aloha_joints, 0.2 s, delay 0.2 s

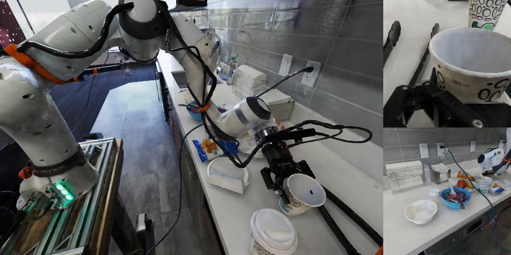R joints 28 62 -40 -92 -43 131 -52, 652 -251 69, -2 -91 -41, -100 2 0, 78. Camera 315 -445 496, 17 81 -55, 97 -23 -3
[0.485, 1.075, -0.692, -1.611, -0.749, 2.280, -0.909, 0.88]

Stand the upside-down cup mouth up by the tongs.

[0.469, 1.116, -0.688, -1.569, -0.748, 2.281, -0.901, 0.88]
